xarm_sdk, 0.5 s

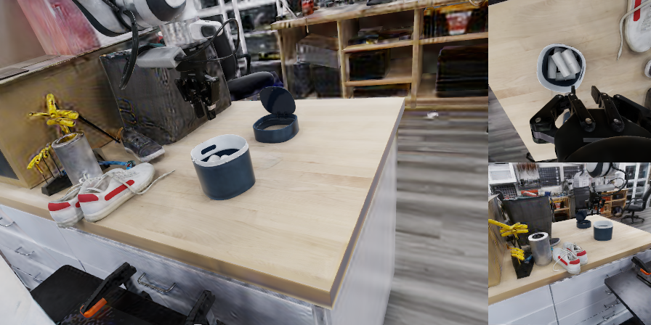R 569 92 177, 0 1 -100, 22 98 1, 39. Camera -24 -415 431, 72 52 -47, 48 -85 -21
arm.set_servo_cartesian([568.8, 92.2, 176.5, 179.6, 0.0, 167.2])
arm.set_gripper_position(375)

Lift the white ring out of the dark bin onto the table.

arm.set_servo_cartesian([557.8, 104.1, 132.2, 180.0, -0.1, 153.9])
arm.set_gripper_position(192)
